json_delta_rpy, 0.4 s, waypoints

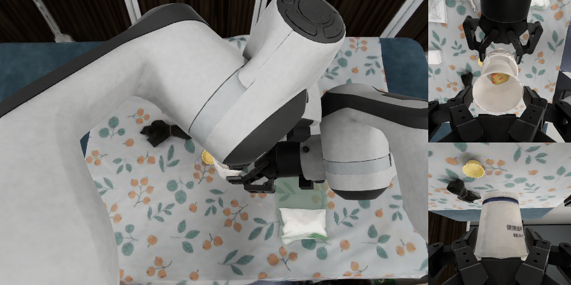R 366 -5 161, 0 88 -47, -100 0 0, 66. L 368 7 288, 0 17 -99, -100 -7 -1, 71. Camera 149 19 837, 36 3 -93, 10 -100 0

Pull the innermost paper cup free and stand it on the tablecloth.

{"right": {"position": {"x": 0.0, "y": 0.0, "z": -0.2}}, "left": {"position": {"x": -1.5, "y": -4.7, "z": 3.7}, "rotation": {"roll": -1.5, "pitch": 0.5, "yaw": -0.5}}}
